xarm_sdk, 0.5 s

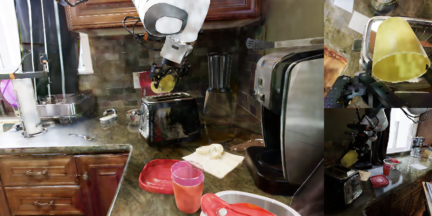R 635 224 251, 8 62 -78, 99 -11 2, 77. Camera 231 -399 365, 51 82 -27, 84 -54 -5
arm.set_servo_cartesian([635.4, 223.8, 250.8, 178.5, -39.1, 84.6])
arm.set_gripper_position(740)

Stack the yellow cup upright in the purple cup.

arm.set_servo_cartesian([593.0, 146.4, 260.1, 181.1, -20.8, 81.2])
arm.set_gripper_position(357)
